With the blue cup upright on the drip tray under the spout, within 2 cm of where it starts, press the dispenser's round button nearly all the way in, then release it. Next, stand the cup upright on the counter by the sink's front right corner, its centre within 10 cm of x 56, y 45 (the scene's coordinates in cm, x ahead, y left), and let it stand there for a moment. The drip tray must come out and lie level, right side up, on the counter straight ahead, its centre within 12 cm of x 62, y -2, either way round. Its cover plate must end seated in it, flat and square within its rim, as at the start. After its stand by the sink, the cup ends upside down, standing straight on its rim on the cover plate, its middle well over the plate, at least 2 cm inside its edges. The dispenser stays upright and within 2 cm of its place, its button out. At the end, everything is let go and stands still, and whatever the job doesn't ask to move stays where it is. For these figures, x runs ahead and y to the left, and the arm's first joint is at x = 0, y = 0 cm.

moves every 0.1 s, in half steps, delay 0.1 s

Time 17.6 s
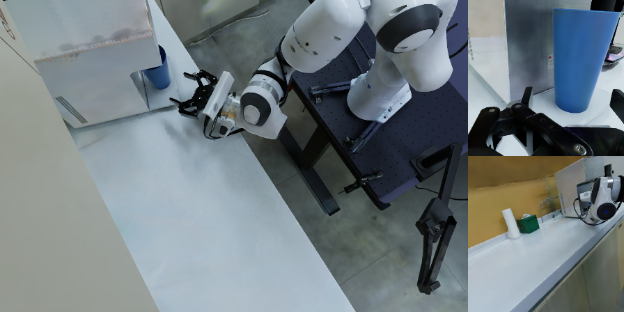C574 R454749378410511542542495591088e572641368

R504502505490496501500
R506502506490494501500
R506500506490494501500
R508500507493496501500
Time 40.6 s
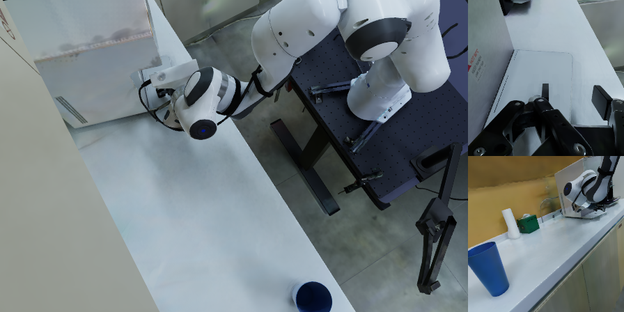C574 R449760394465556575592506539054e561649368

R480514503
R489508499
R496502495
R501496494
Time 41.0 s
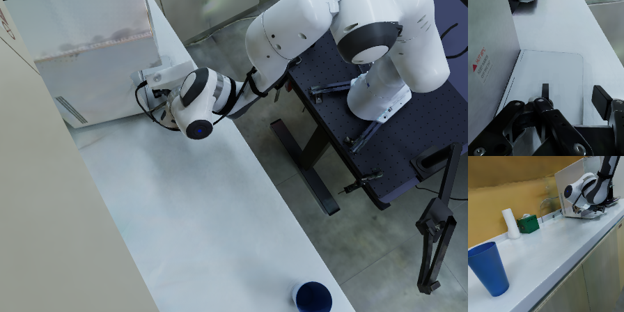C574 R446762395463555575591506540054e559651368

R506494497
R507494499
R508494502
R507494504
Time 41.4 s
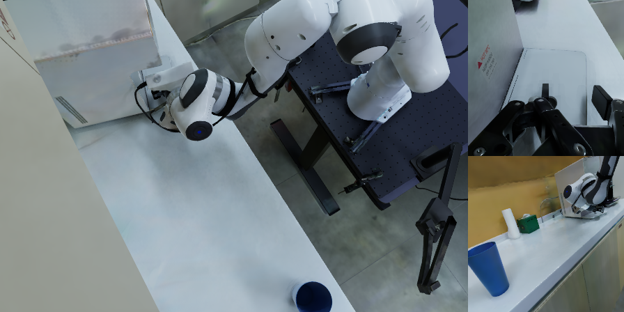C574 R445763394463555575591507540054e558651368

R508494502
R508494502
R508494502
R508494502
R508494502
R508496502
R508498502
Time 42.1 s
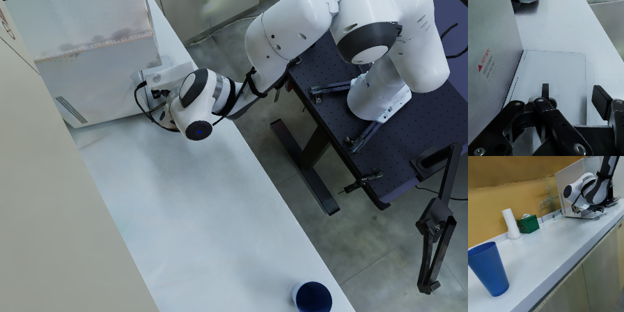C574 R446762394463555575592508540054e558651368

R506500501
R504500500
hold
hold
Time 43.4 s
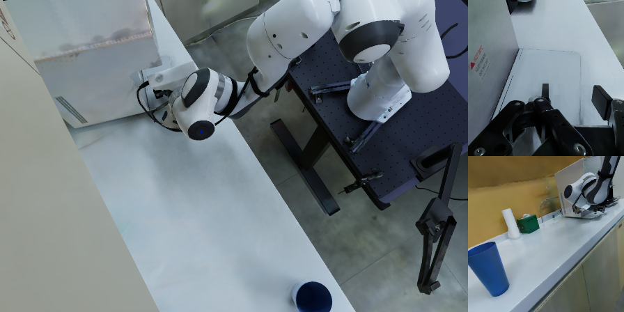C574 R447762395463555575592507540054e559651369

R490528497
R489526496
R489522496
R489520496
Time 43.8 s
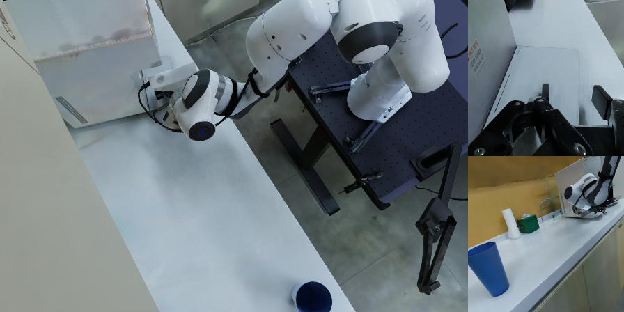C574 R448764395464555575592507540054e559651368

R486518497
R486518497
R486516497
R486512497
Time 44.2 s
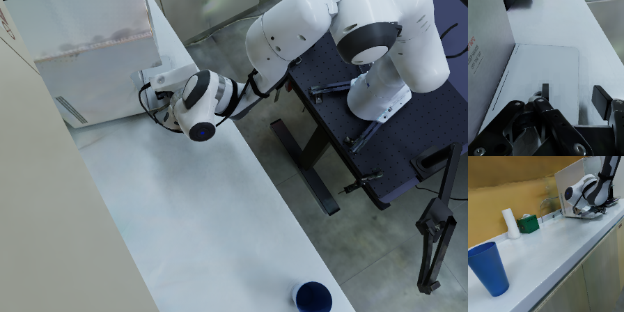C574 R448765395464555575592507539054e558652368

R488512498
R490512497
R494512499
R498510499
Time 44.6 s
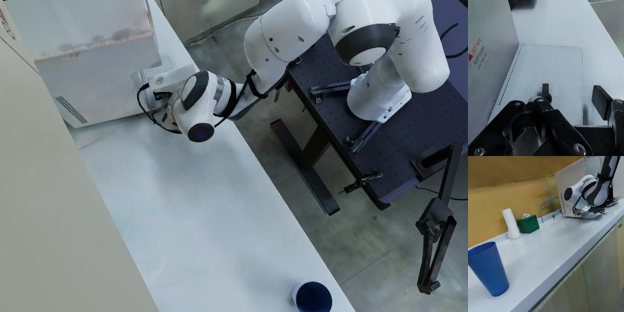C574 R446765394463554575591508540054e558652368

R500510500
R502510501
R502510501
R502510501500500500460
R502510501500500500460
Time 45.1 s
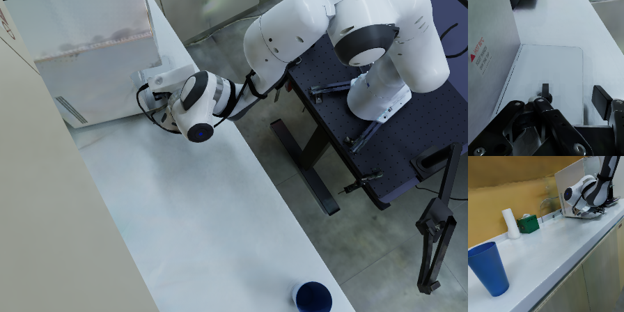C574 R446765394463554575591508540054e557652368

R502510501500500500460
R508510502499502497463
R508510502499502497466
R508510502499502497466
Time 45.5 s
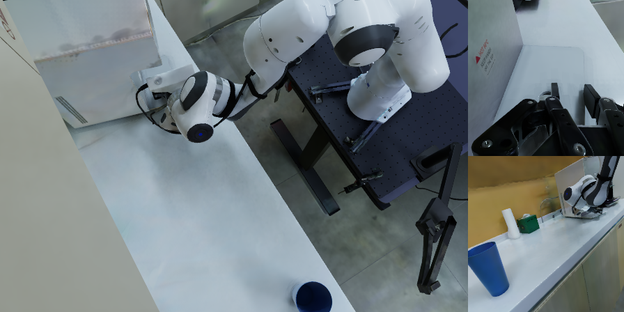C574 R445764394462554575591508540034e557652368

R508510502499502497466
R508510502
R508510502
R508510502
R508510502
R508510502
R508510502
R508510502
R508510502
R508510502
R508510502
R508510502
R508510502
R511494501
R513480501
R525474493
R537468487
R562466471
R587462455
R589462460
R595460453499502497490
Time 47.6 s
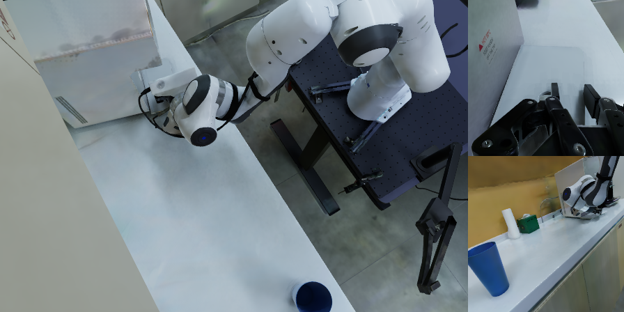C574 R448764390461554575591508541034e559651367

R596458448499500497490
R591456448500500500490
R589454440500498500490
R585454435500496500490
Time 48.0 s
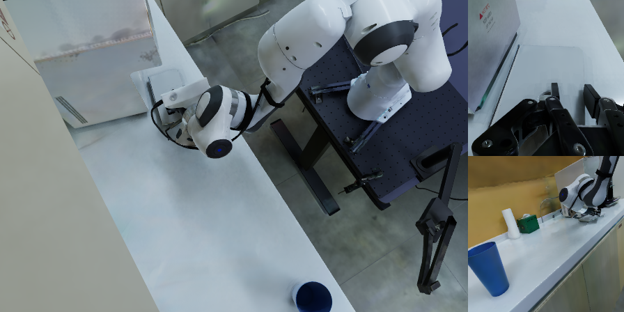C574 R456764380460555573590508544034e564648365

R582454431500496500490
R578454427500494500490
R576454426503494499490
R571456427503494499490
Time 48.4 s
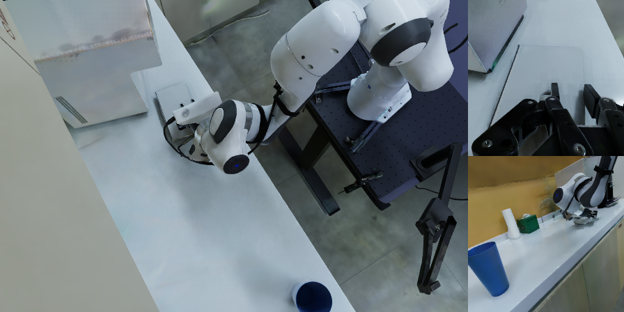C574 R463763367456555570587508549034e568645362

R568458428503494499490
R564458426502492501490
R562458430502492501490
R561458429502492501490
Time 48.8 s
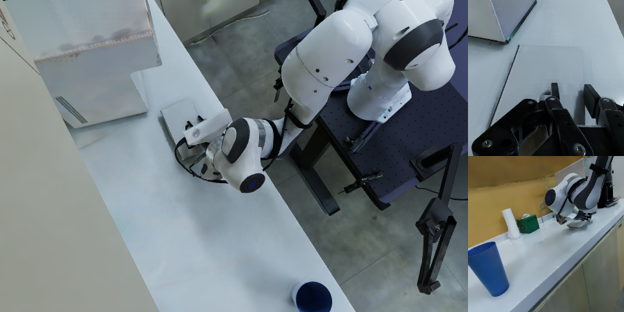C574 R469763353451555567583508555034e571644359

R561458429502492501490
R558458429502492501490
R556460428502494501490
R554462432502494501490
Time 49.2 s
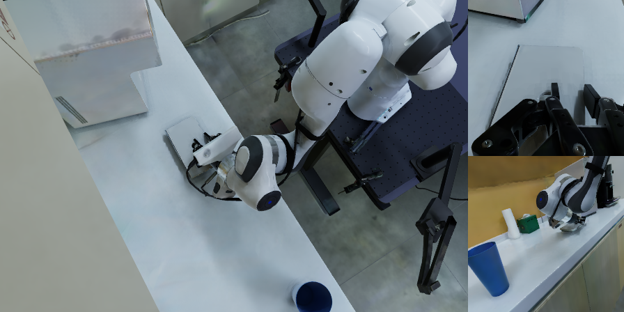C574 R474763339446555563579508561034e573644356

R548462440502496501490
R536462456
R531470469503502502490
R525478480
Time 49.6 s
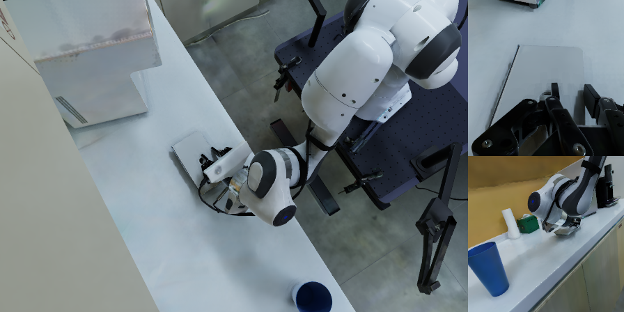C574 R480762328443556560576508565034e575644353

R525486484
R522490485502504501490
R519490486
R516484493
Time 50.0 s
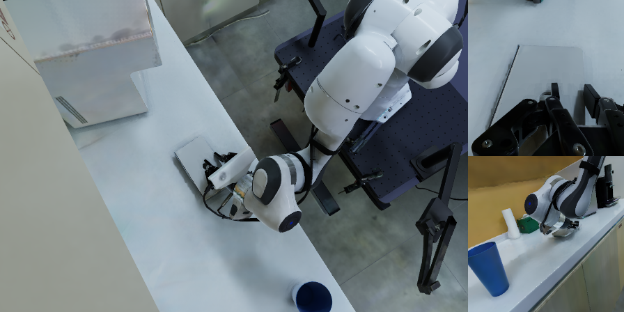C574 R482764325442556560575508565034e576645351

R513484498503506502490
R512490500502506501490
R513494501502506501490
R513500501
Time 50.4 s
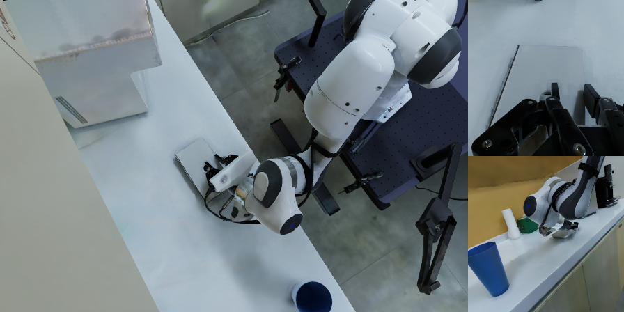C574 R482764324442555560575508565034e575645351

R513500501
R513500501
R513500501
R513500501
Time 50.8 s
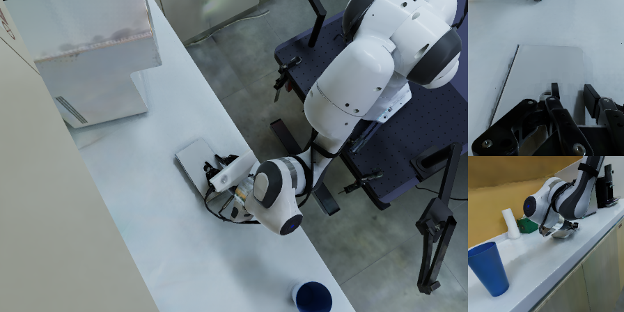C574 R482764324442555560575508565034e575645350

R513500501
R512500500
R511500501
R508500502
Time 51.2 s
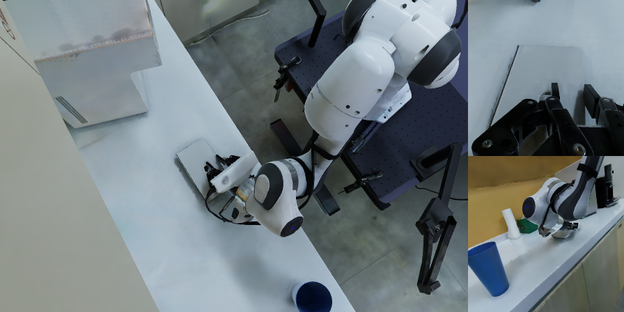C574 R483764324442554561576508564034e575646350

R505500503
R505500503
R503500502
hold
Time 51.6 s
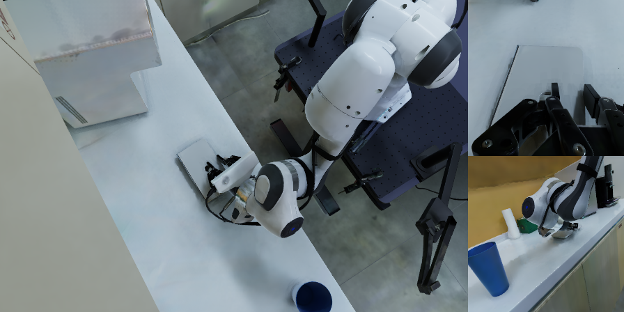C574 R484764324443554562577508564034e575646350

R503500502501500498514
R502500501501500498509
R502500501501500498509
R499500502501498498506
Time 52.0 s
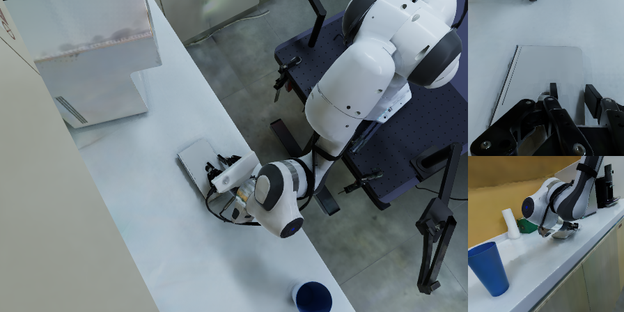C574 R484764324444555562577508563041e575646350

hold
hold
hold
hold
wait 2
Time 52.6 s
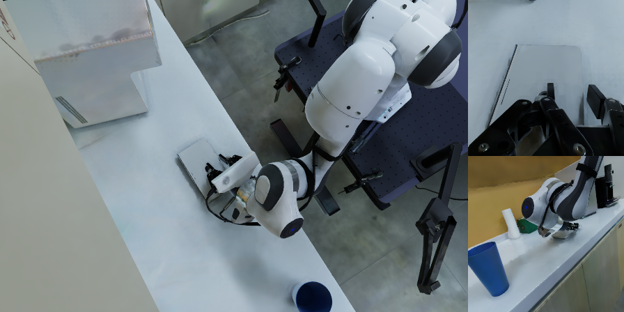C574 R484765324444555562577508563043e575646350

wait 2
R497476501
R497454501
R501436498
R507420495
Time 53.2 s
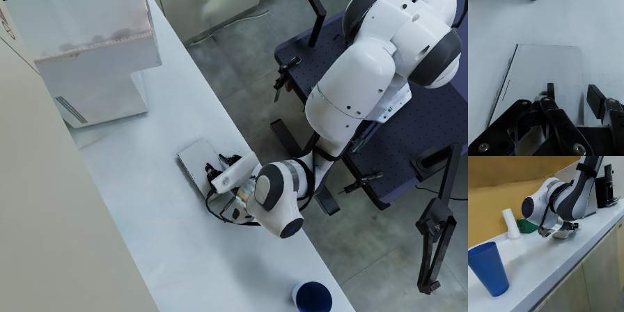C574 R484764323444555562577507564043e576645350

R547416465507480508500
R587420439515462513500
R620434421518446521540
R634444417518436526540
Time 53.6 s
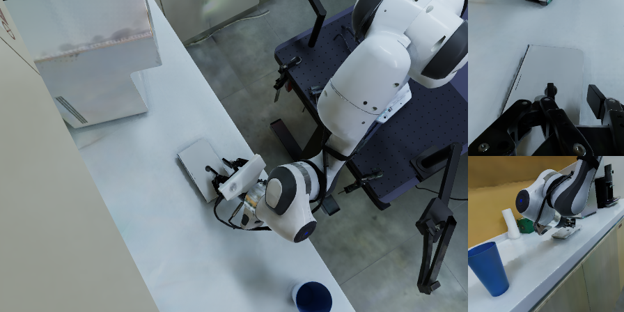C574 R490758316437553557570505572043e581642351

R626452422512434532540
R616456428506434533532
R608458430504434534519
R605458428501434535506
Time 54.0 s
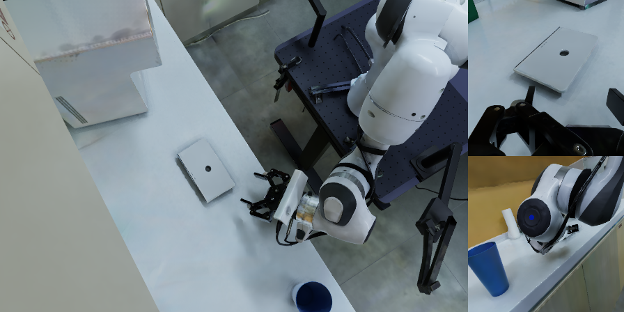C574 R509756300416541535541504591085e591638350

R605458424501434535500
R607458420499432534500
R607458416499432534500
R607458416498432533500
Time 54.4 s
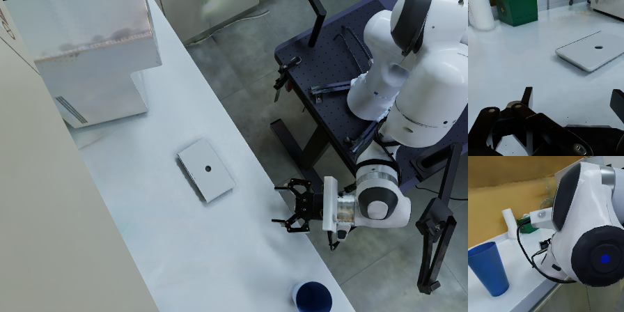C574 R526756287404529505506504600088e598637349

R608460409496432532500
R610466401494430531500
R607474391493434528500
R604484384493438526500
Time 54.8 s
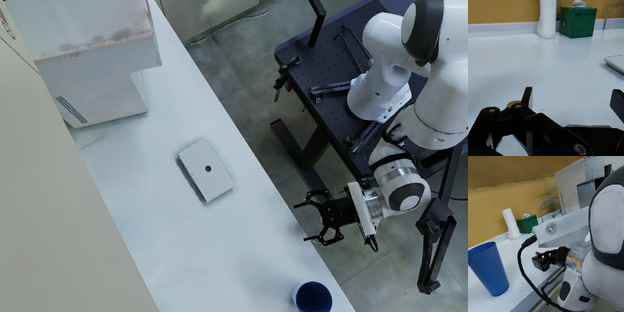C574 R542753273405516472471500596088e602637346

R590494381490446522500
R578502381487454515500
R564504387487464511500
R552504387486470508500
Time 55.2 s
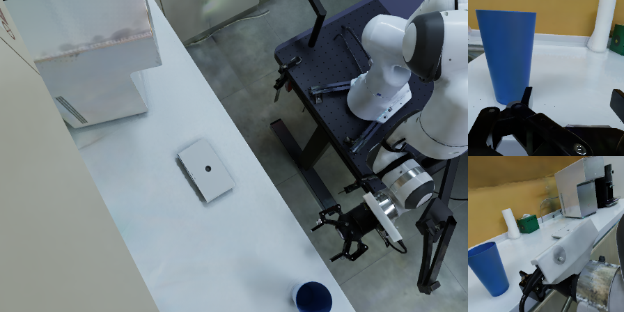C574 R556754257416507447446496584088e603640341

R533502397485476506500
R516500406487480507500
R494498425488486505500
R479494440491492504500
